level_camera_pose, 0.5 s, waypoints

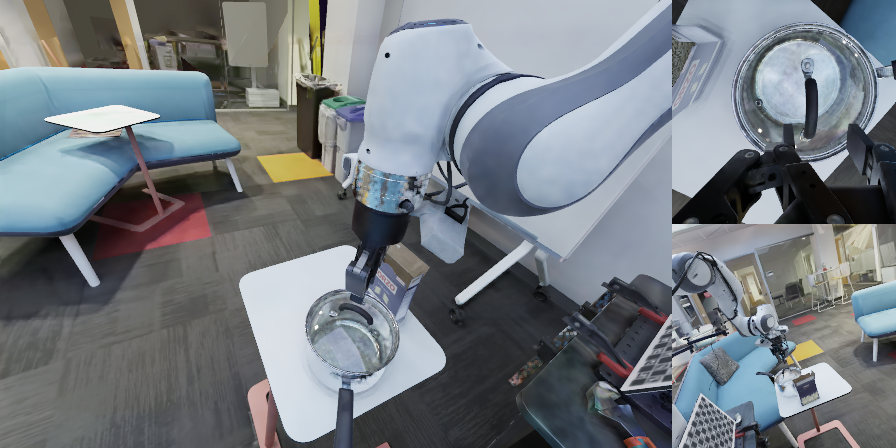R 81 328 298, 0 100 0, -44 0 -90, 42. Camera 537, 6 57 82, 99 -11 0
R520582325500600500456500410042

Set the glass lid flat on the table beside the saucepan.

R520598324500600500455500411042
